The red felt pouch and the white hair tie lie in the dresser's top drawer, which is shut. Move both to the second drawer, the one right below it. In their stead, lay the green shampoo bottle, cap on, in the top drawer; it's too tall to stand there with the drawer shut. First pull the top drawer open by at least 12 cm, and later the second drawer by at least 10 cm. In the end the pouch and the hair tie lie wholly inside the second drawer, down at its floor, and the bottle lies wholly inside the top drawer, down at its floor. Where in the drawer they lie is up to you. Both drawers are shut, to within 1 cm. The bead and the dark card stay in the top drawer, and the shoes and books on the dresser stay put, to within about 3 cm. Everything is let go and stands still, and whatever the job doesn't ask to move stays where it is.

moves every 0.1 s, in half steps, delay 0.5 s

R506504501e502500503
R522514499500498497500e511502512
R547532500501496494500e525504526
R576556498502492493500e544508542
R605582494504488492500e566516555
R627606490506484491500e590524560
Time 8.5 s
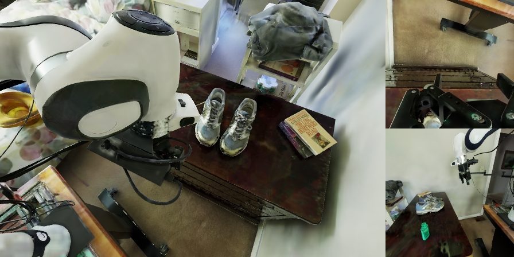C563 R478619283488597481408496540089e394515230

R642628486508480491500e614536559
R650646483511478492500e635548547
R652662479517478492500e652562526
R650672477524478492500e666576498
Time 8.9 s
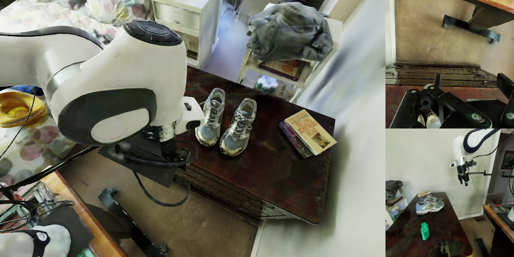C563 R485625283491598482408498538089e398516234

R648674477531480492500e669588469
R642668479539482488500e665600439
R638652481546486481500e651608412
R638630481549492476500e632614386
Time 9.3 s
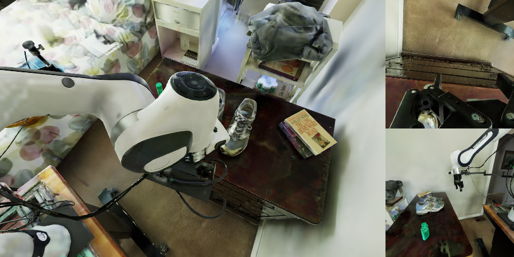C563 R504645280497599488405501530089e413522239

R636602478553498470500e611618367
R638570471552506466500e586618358
R637540463548512461500e563616353
R632516453544516459500e540610360
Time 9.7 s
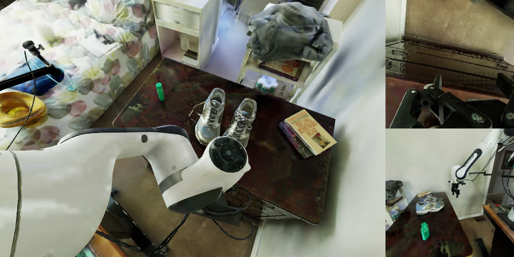C563 R523670274503600505402502522089e434533233

R623496448540518460500e523600373
R608484447532518463500e511588392
R588480454526514468500e504572415
R563482471518510477500e501552442
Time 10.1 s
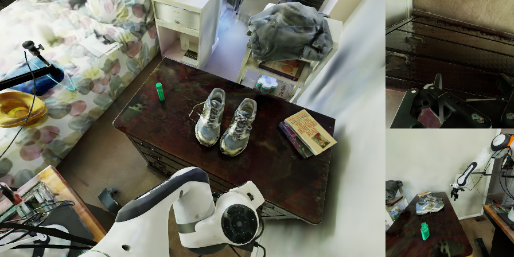C563 R541684268519594529404511526089e448548215

R539488488511506484500e502534469
R524492502506502491500
R516492508504500495500
R512492506
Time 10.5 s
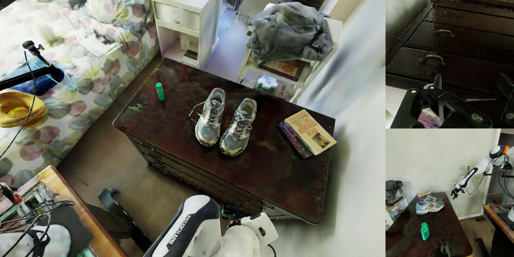C563 R557683257538583541410522538089e451560199

R511494502
R510496500
R507498500
R504500499
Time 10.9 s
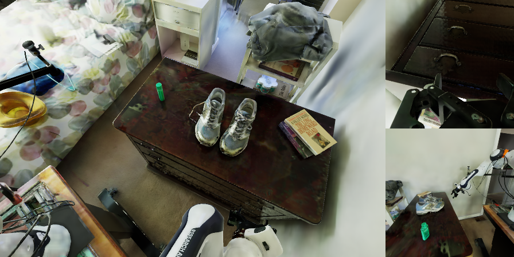C563 R560682256543579543413525542089e451564194

hold
hold
hold
hold
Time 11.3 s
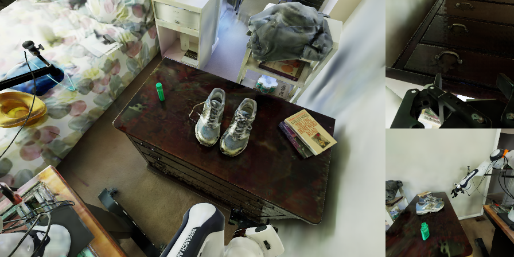C563 R561681256544579544413525542089e451564194

hold
hold
R512526509500500500464
R522552516500500500464
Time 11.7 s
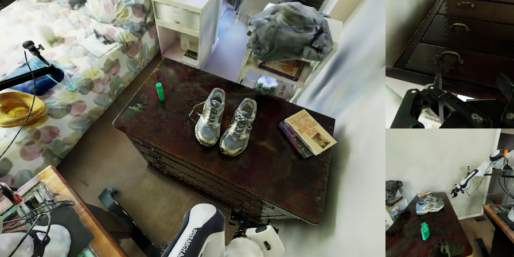C563 R562682256544578544413526542089e452565193

R534576525499500498467
R531572522497500500476
R536574525497500500468
R538564524497500500477
R538558521496500498485
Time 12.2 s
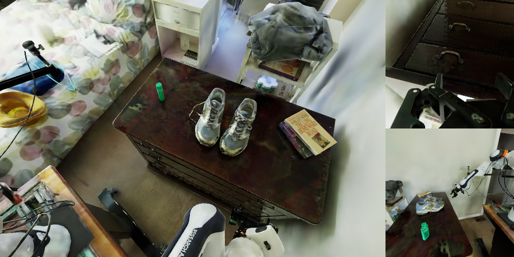C563 R562683257544578545413525542077e453567194

R536552518496500498495
R531544514
R527538512
R520530507
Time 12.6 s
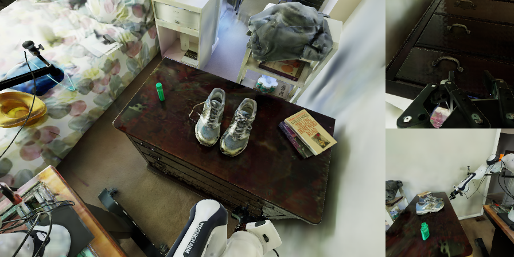C563 R566693261544578545413525542041e457575197

R517522510
R516516511
R514512512
R514512515
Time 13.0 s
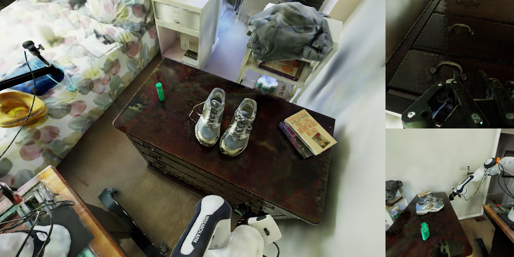C563 R569699264544577545413525542035e460582200

R511512514
R507512510
R505510504
R502510499
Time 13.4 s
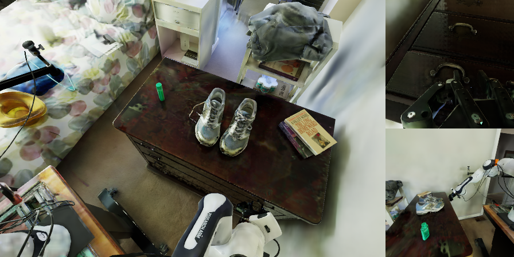C563 R571701266545577545413526542035e461585202

R502508496
R500508497
R502508499
R500506500
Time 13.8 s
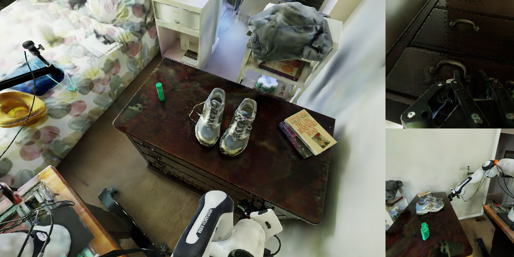C563 R572701268545577545413527541035e462586204

R498504501
hold
hold
hold
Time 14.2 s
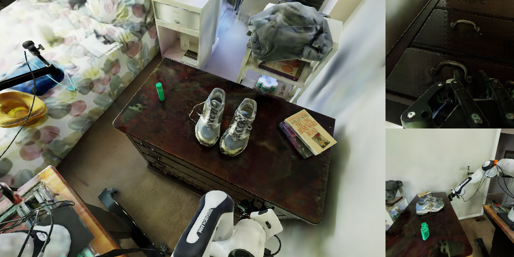C563 R573702267545577545413527541035e462586204

hold
hold
hold
hold
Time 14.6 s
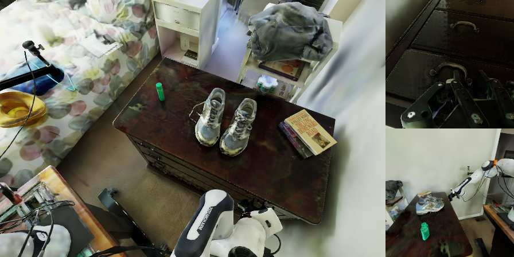C563 R573703267545578544413527542035e462586205

hold
hold
R497498500500500500465
R497500500500500500465
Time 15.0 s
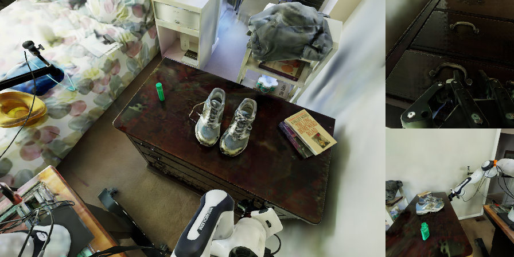C563 R573703267545578544413526542035e462586205

R497500500500500500467
R496500501501500502476
R500498500500500500485
R500498500500500500487
R500498500500500500487
R500498500500500500487
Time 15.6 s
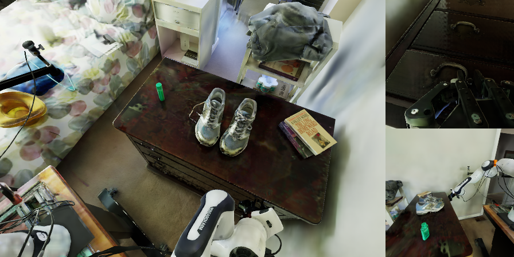C563 R573702267544578544413526541014e462586205

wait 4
R490498477
R480498457
R469498436494502502490
R462498416489504506490
R457498405483504508490
R455500399480506507490
R453500398477506510490
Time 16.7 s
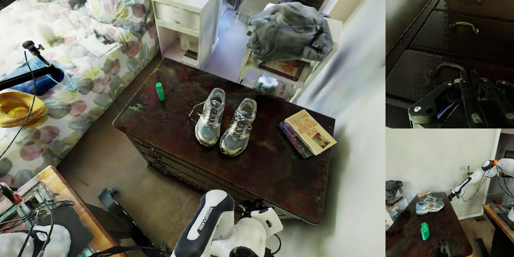C563 R572703267544578544413526541013e462585205

R453500398477508510490
R455500399476508511490
R454500402476508511490
R455500404476508511490
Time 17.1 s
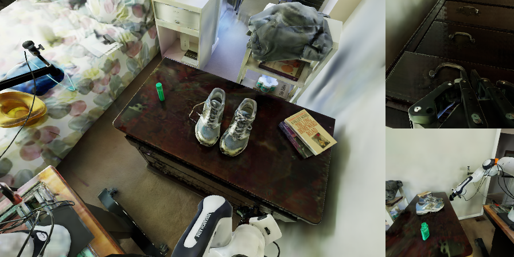C563 R568703259542581540412526541013e461580203

R455500404478508511490
R455500404478508511490
R455500404478508511490
R455502404477508512490
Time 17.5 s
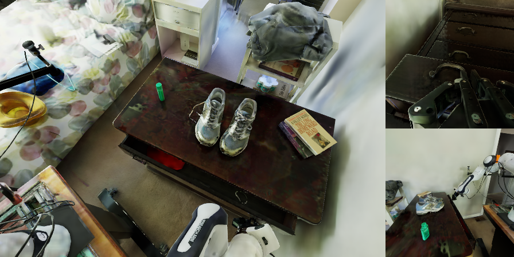C563 R563703247540587530412526540013e459572205

R457502405477508512490
R458502407482508509490
R458502407488506507490
R458502407492504503490
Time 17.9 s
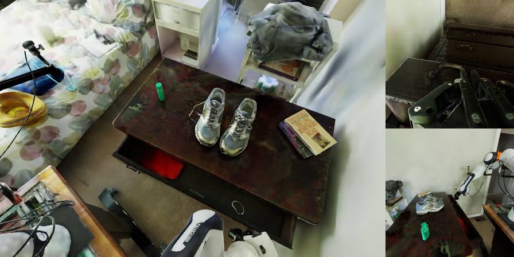C563 R558703236537591520412527540013e458566209

R458502407495502504490
R457502405
R458502407
R470502430497496500523
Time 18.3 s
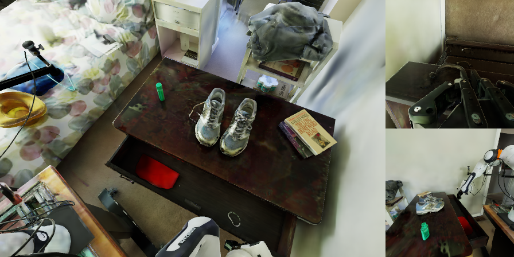C563 R553702226533594510413526541013e456561211

R481502454499496498523
R492502476500494497523
R496506501500492497514
R497510520500490497506
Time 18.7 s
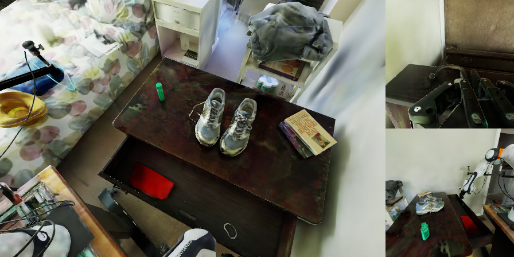C563 R548702214531595508413525543013e454558207

R498510527500488497500
R500510523500490497500
R502508513500494497500
R504508505
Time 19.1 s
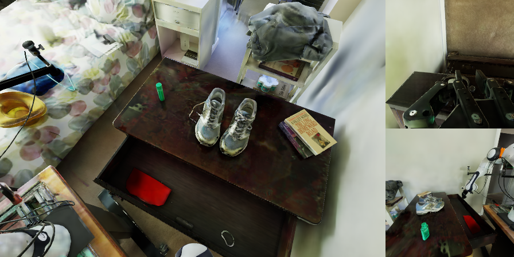C563 R546701205532595506415526545036e452557204

R504508499
R504506499
R503506498
R490468503
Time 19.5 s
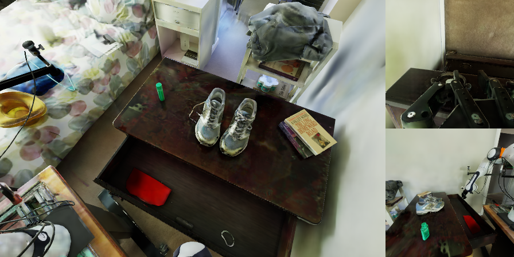C563 R545702209531595507413526541036e452557204

R477430510
R454404529502502509500
R432386546500502517500
R411386561500502527500
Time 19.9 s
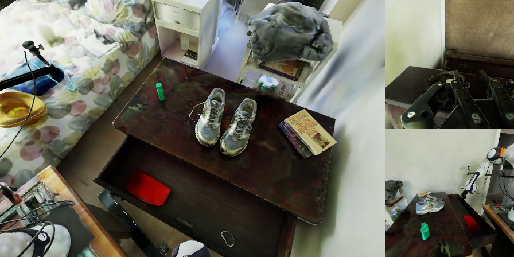C563 R545702209532594508413526541036e452557204

R401390571501504532500
R397394579501506532500
R399398588502508533500
R396402585501508534500
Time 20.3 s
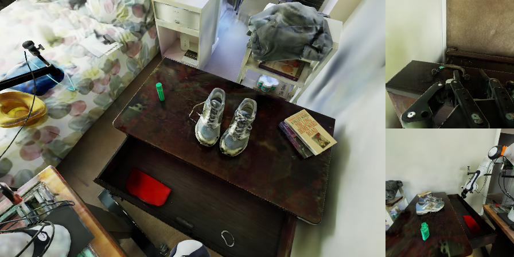C563 R543695212532594509412526540036e448551205

R397402577500508533500
R423426550498508524500
R446450525499508516500
R463474508500508510500
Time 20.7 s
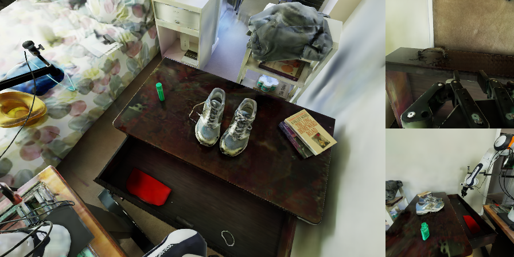C563 R533681223519598510409514539036e439538210

R473486500500508507500
R478490501500508507500
R481488502500508507500
R486486501499506506500
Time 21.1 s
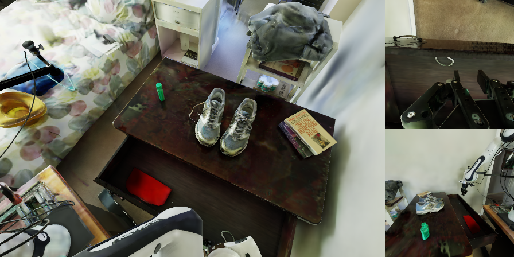C563 R523671233508599509408504539036e431531216

R490488500
R496492501
R497496502
hold
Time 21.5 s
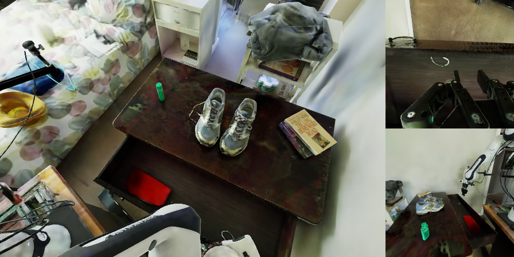C563 R521671233506599510409501541036e429529217

hold
hold
hold
hold
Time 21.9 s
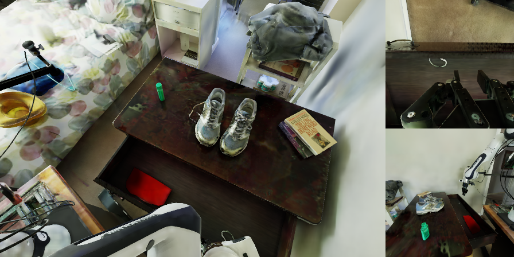C563 R520669233505599509410500543036e428528217

hold
hold
hold
hold
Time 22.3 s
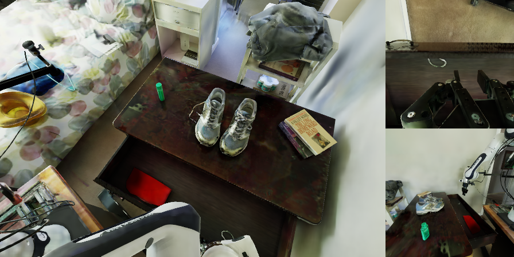C563 R520669233504600509410500543036e428528218

R499504508e503502500
R486512531500502503500e504502512
R465524561495504506500e505500526
R439538593492506509500e507500542
R415546616488508511500e505498556
R396552625484508512500e499498566
R384552622480510510500e494496572
R377548612479510506500e487494572
R375542596478510501500e480492570
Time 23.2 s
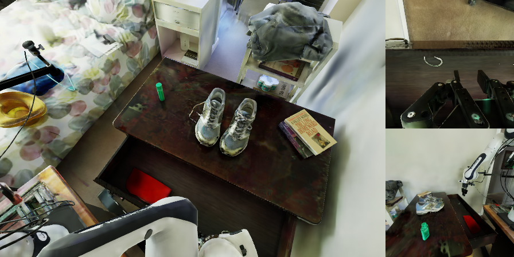C563 R516671240501600508411498545036e429528221

R381536579479510498500e474492562
R394526559482508496500e471490552
R417518539486506495500e473490538
R446508521492504493500e478492524
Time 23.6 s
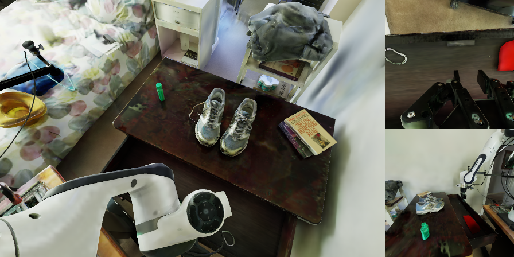C563 R498680261492600500413494549036e429528231

R476502505495502494500e484492509
R496496495498500494500
R505496494500500493500
R505496494500498493500
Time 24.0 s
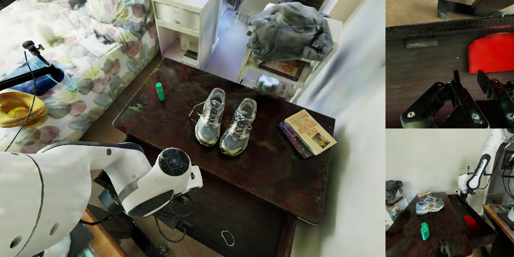C563 R480686274490599490416497554036e427528240

R505496496501498494500
R503498498
hold
hold
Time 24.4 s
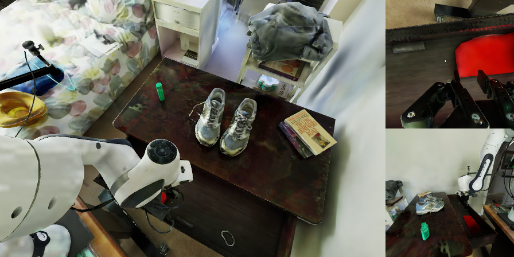C563 R476686275490599488417498555036e426528243

hold
hold
hold
hold
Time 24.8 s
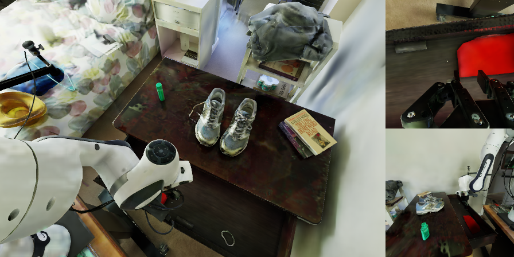C563 R477686274492599488416500555036e425527243

hold
hold
hold
hold
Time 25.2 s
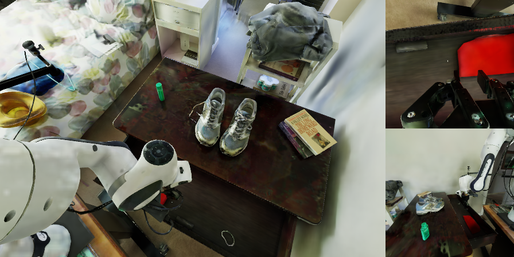C563 R477686274493599488416500554036e425527243

hold
R496530501500494500500
R492560499500488500500
R489584496500486500500
R486604495500486503500
R488614497500486503500
R494590502500490503500
R504572505498494501500
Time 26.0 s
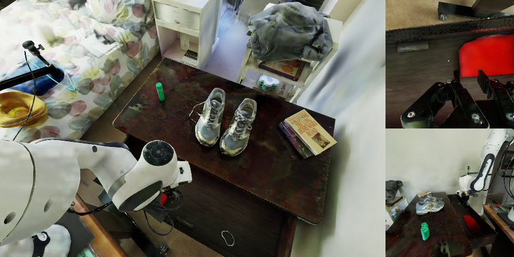C563 R477687274494599488415501552036e427528243

R513556508
R515546506
R515542506
R512534503
